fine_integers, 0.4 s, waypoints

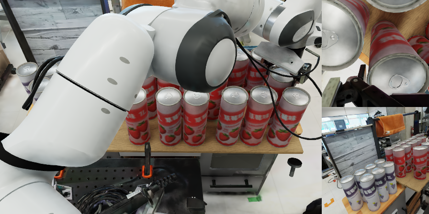R 580 -542 247, 6 -7 -100, 69 72 -1, 88. Camera -131 -209 908, 66 6 -75, 5 -100 -4
58007,-54154,24746,11421,28354,-603,8840

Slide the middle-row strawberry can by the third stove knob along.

58023,-54300,24875,11448,28345,-555,8880
